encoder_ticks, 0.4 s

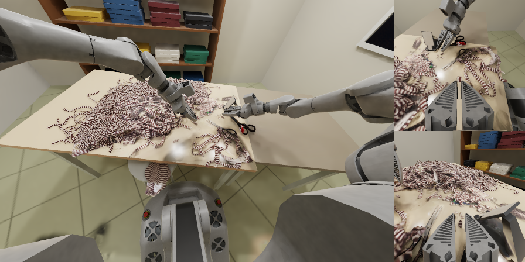R joints 45 -61 -154 -66 90 28 41, 615 -321 51, 51 63 -59, 78 -63 0, 30. L joints -48 34 114 -95 -67 27 -34, 507 -89 119, 0 -59 -81, -100 1 0, 10. Base. Head -10 51. Camera 47 13 592, 61 -16 -78, -15 -98 9
2562,1355,301,1298,3071,2361,2516,30,1498,2433,3344,967,1289,2353,1666,10,0,0,2048,1931,2634

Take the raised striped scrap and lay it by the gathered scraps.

2562,1360,302,1300,3071,2365,2533,31,1500,2433,3343,966,1289,2353,1667,7,0,0,2048,1931,2633
